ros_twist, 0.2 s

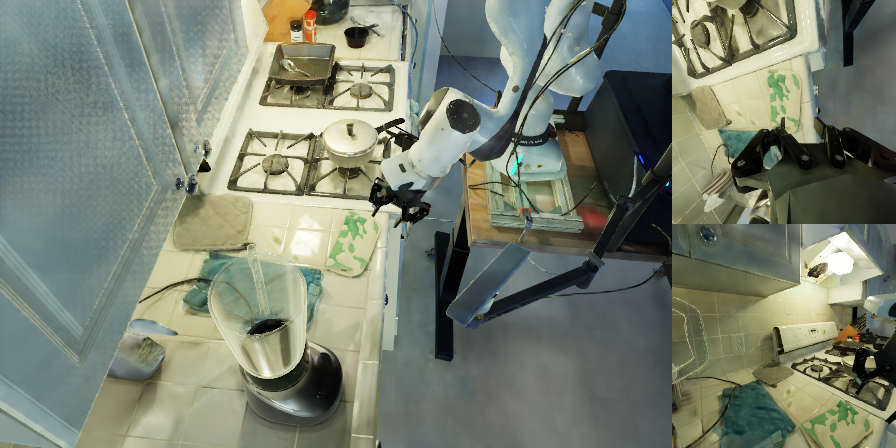R 378 413 128, 33 -8 -94, -92 21 -34, 51. Camera 401 1146 967, 8 -64 -77, -99 -12 -1

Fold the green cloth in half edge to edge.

finished: true
